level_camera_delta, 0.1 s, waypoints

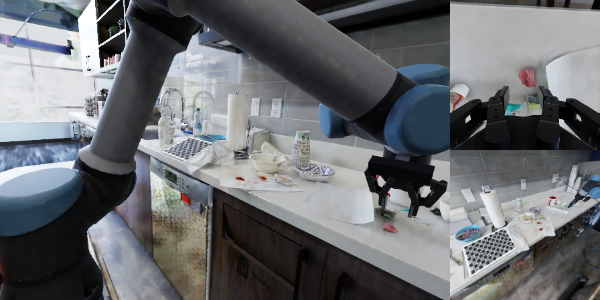R 400 216 460, 27 92 27, -70 0 72, 41. Camera 287, 1 22 98, 100 -4 0

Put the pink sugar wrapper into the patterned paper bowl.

R500491501496500503503
